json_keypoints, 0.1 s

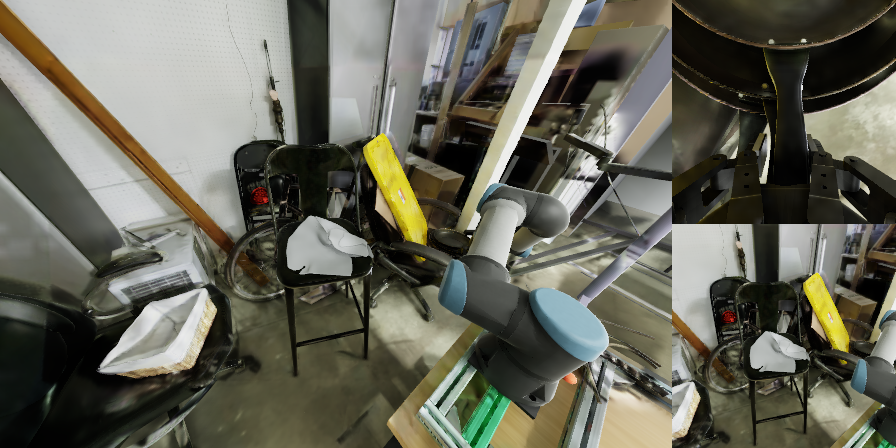R 337 -731 517, 5 -4 -100, -58 -81 0, 32. Camera 82 478 1396, 65 -50 -57, -60 -80 2
{"arm": {"points": [330.9, -726.2, 637.0, 352.7, -709.5, 517.3, 322.2, -751.9, 517.3]}}

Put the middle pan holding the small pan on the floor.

{"arm": {"points": [330.4, -726.0, 636.7, 343.2, -722.5, 517.0, 331.4, -738.9, 517.0]}}
